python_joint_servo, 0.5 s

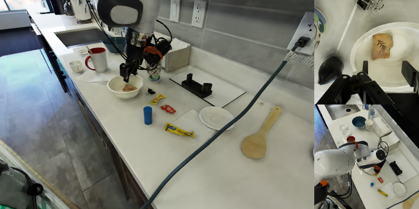R joints -23 9 15 -135 28 139 -125, 506 -15 78, 4 34 -94, -99 -8 -8, 52. Camera 80 -399 393, 66 40 -64, 51 -86 0
arm.servo_j([-0.410, 0.151, 0.263, -2.351, 0.492, 2.424, -2.187])
arm.gripper.move(0.052)

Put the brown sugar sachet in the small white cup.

arm.servo_j([-0.405, 0.248, 0.267, -2.355, 0.515, 2.521, -2.226])
